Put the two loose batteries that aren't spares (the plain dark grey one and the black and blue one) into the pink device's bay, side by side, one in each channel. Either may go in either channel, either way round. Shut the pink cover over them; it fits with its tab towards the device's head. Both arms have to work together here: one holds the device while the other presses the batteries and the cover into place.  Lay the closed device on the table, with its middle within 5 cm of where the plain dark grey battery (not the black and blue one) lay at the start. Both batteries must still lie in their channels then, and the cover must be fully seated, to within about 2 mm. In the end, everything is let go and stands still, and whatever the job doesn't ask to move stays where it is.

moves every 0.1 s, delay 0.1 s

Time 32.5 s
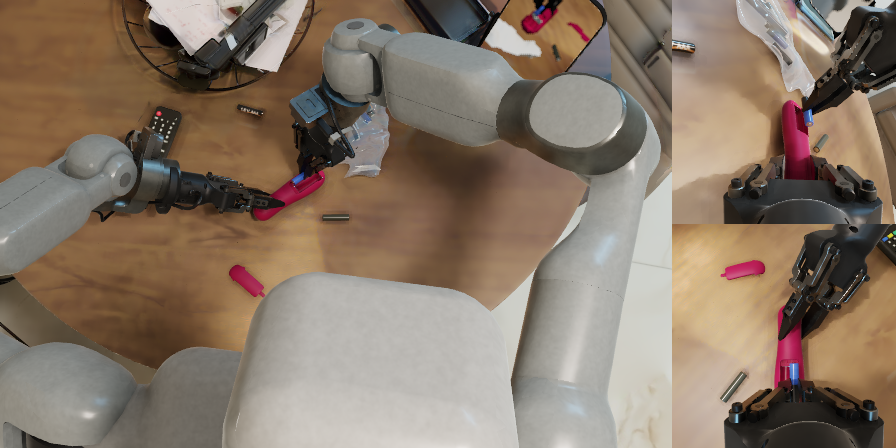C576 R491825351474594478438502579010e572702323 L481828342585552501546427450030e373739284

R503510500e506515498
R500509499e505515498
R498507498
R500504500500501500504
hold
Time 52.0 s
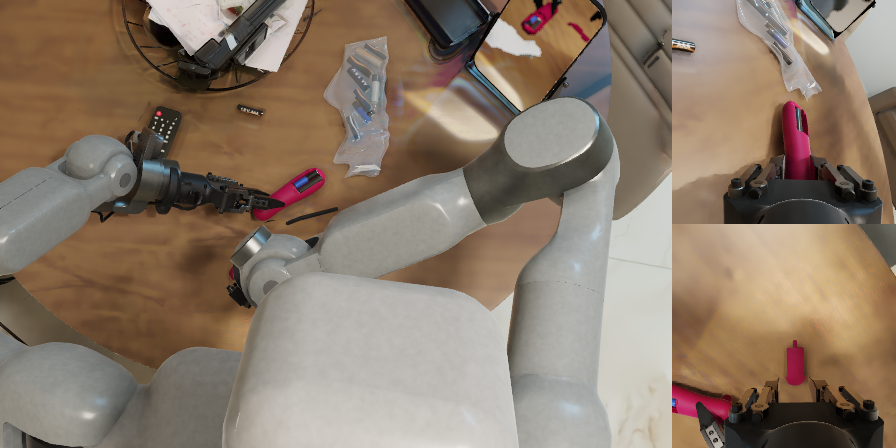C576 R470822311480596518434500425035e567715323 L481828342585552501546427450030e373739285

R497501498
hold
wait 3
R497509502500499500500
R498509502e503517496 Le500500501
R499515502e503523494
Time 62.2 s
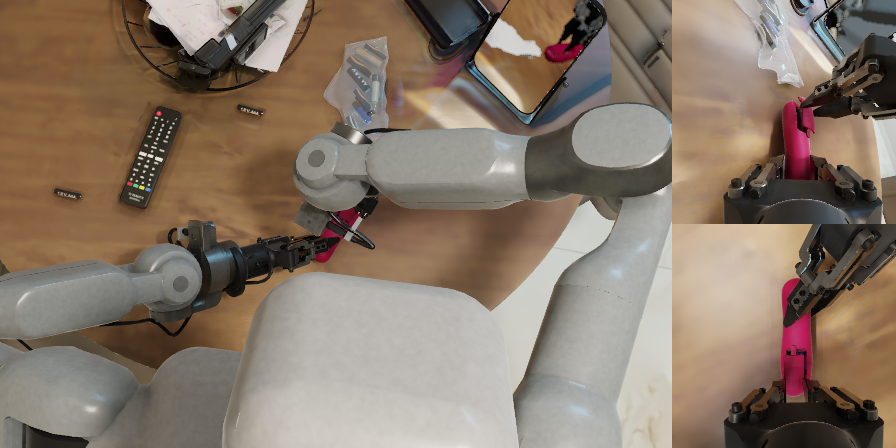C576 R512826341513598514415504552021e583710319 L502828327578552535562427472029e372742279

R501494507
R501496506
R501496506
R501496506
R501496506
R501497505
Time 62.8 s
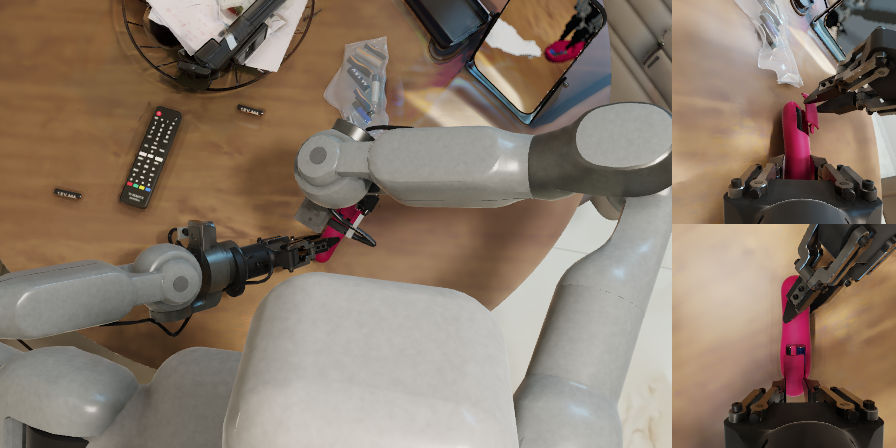C576 R512824342513598514415503552021e583709319 L502828327578552535562427472029e372742279

R500498503
R500499502
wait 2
R499500499502500499490
R498501496502501499490
R496503492
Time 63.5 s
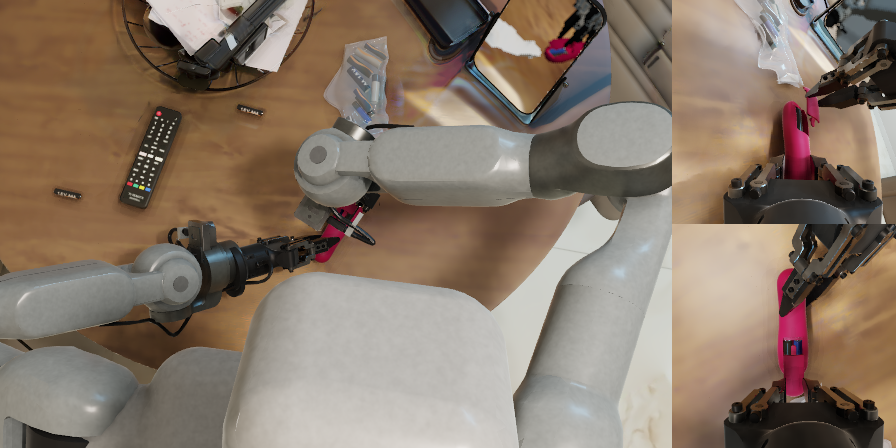C576 R512823344513598517416502554021e583709319 L502828327578552535562427472029e372742279

R497504493500499499490
R497505493501499499490
R497505493
R498506494
R499504496
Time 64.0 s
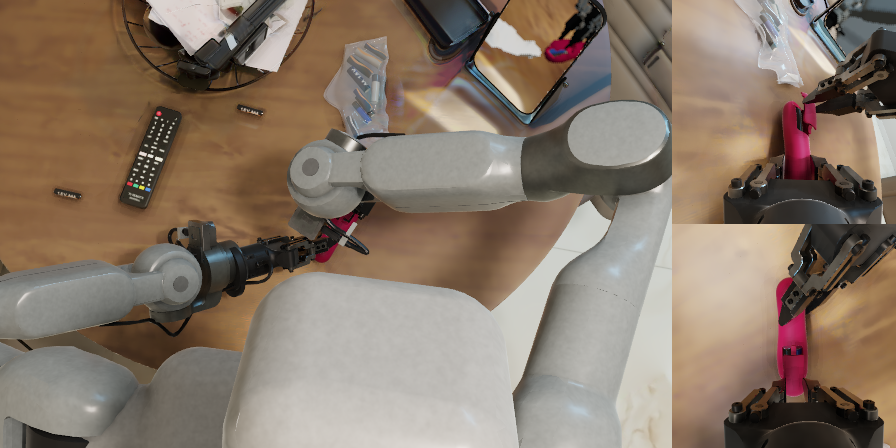C576 R511824342514597518416502554021e581709320 L502828327578552535562427472029e372742279

R500503497
R500502497
R500502497
R500502497
R500502497
R499502498
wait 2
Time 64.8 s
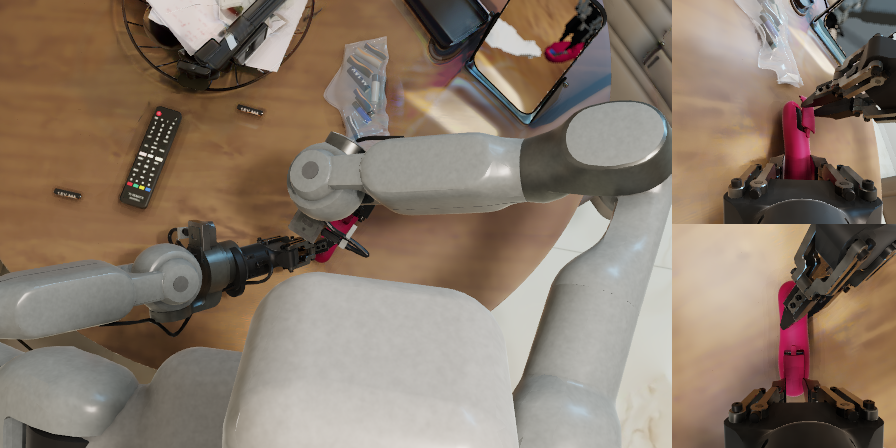C576 R511825341514597518416502554021e581710320 L502828327578552535562427472029e372742279

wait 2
R500501500
R500502499
R500503498
R499504498
R499503498
hold
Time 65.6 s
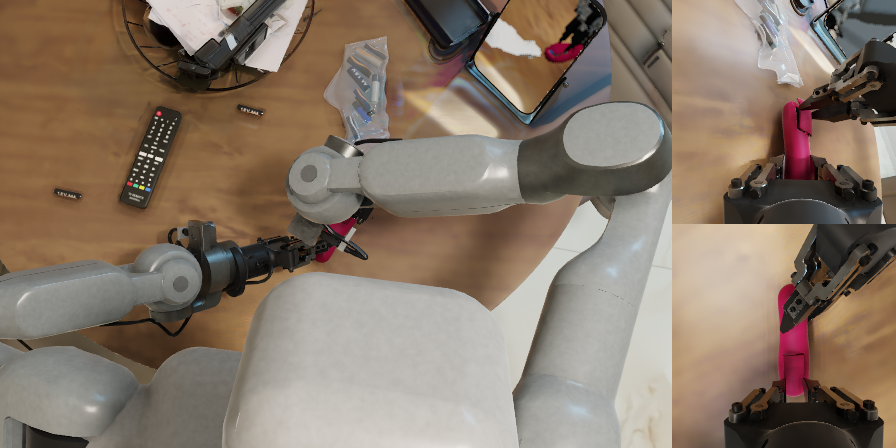C576 R511826341514597518416502554021e581711320 L502828327578552535562427472029e372742279

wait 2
R500502499
R500503499
R500504499
R500504499
R500504499
R500504499
R500503499
R500503499
R500503499
R500503499
R500503499
R500503499
R500503499
R500503499
R500503499
R500503499
R500503499
R500502500500500500505
R499501500
R499501500500500500508
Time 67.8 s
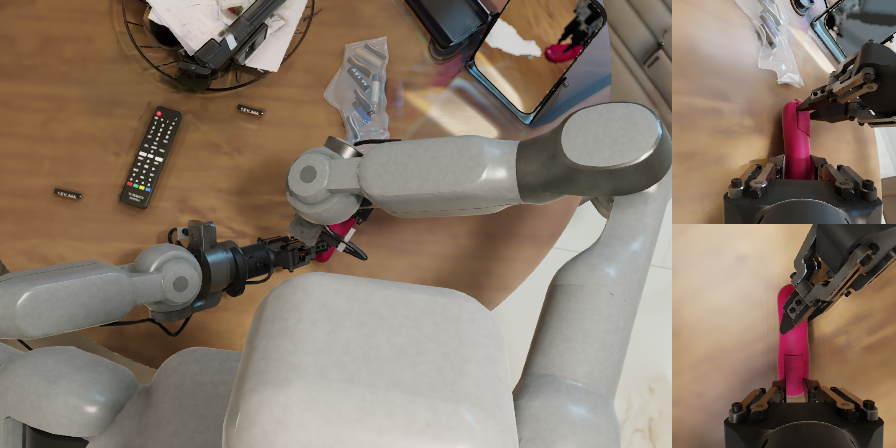C576 R510827341514597518416502554020e581711320 L502828327578552535562427472029e372742279

hold
hold
hold
hold
R499501500500500500514
hold
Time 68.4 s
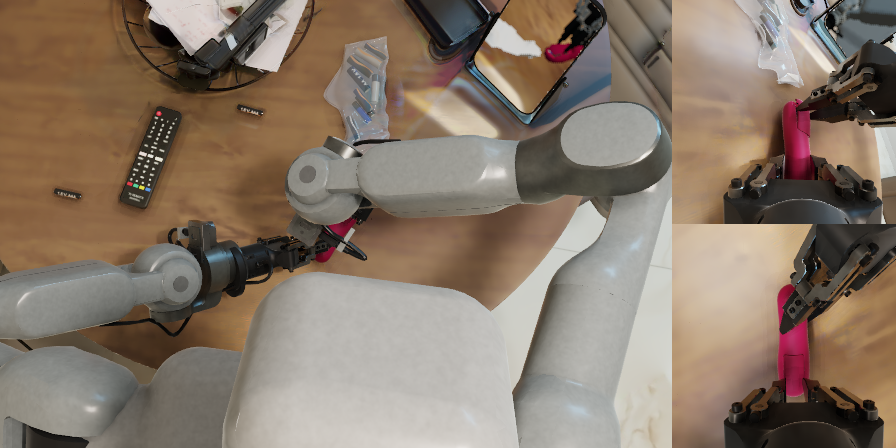C576 R510827341514597518416503554021e580711320 L502828327578552535562427472029e372742279

hold
R499501500500500500496
hold
R499501500500500500513
R499501500500500500514
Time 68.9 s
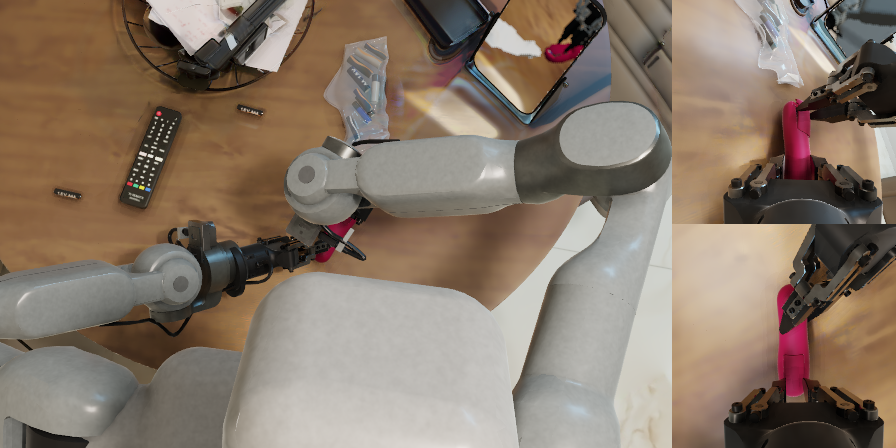C576 R510827341515597518416503554021e580711320 L502828327578552535562427472029e372742279

R499498501499500500512
R500495501499500500512
R499492501493500505511
R497489503487500510505
R499491506486502511477
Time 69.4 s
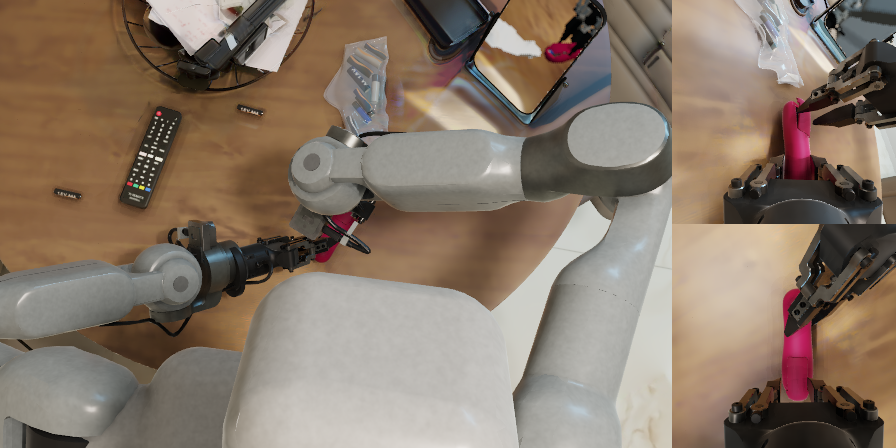C576 R510825339511599510415504552032e582711319 L502828327578552535562427472029e372742279

R503495507486503510476
R503500505491503505483e508497497
R503503507498503501500e500494501
R501503503
R500503501
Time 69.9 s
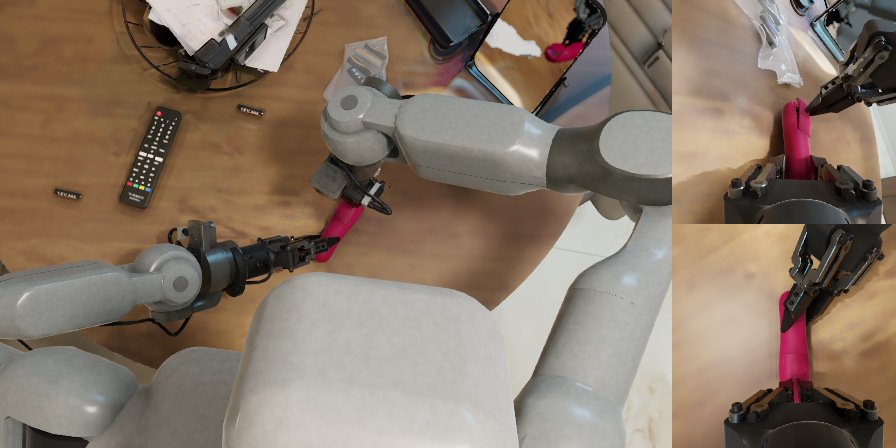C576 R510825340500600494416503554008e588711317 L502828327578552535562427472029e372742279

R500504501
R500505501
R500504501
R500503501
R500504501
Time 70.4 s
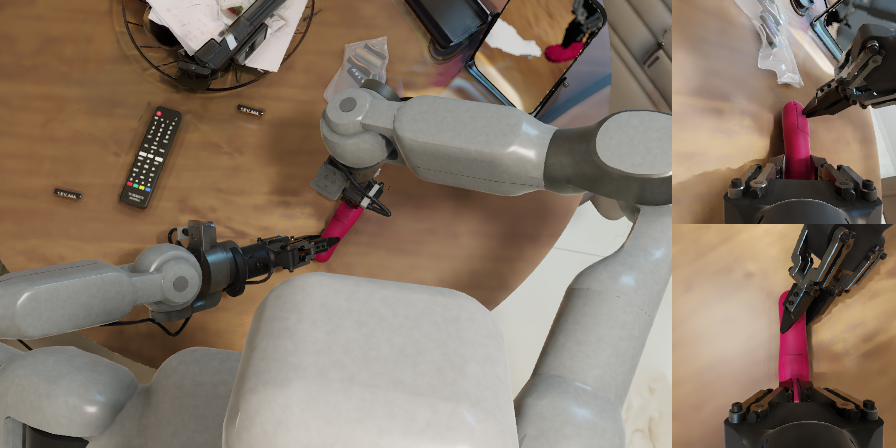C576 R510826340500600494416503554008e588711317 L502828327578552535562427472029e372742279

R500504501e498496501
R501496503e500491501
R503488505
R504476509
R505466512
R504462515
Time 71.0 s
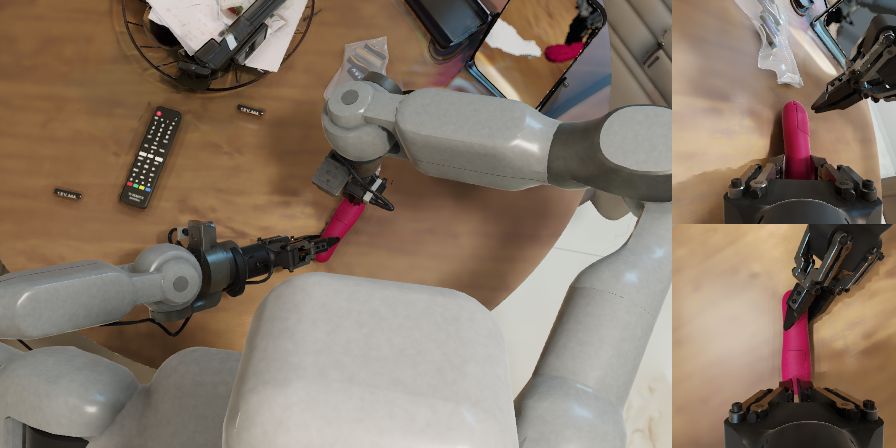C576 R511821341501600493415505553008e588707317 L502828327578552535562427472029e372742279

R504462514e505469498
R502476510e502477499
R502490508
R501498501
hold
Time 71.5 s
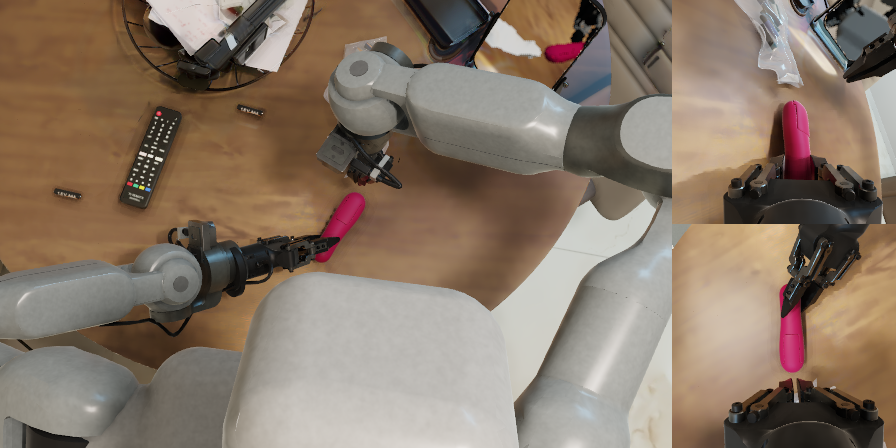C576 R512810345500600494416504554008e590698316 L502828327578552535562427472029e372742279

hold
R500498501
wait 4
L499495500503500502490
L499489501506501504490
L499489502510503507490
L502490505514505508490
L504491506515505508490
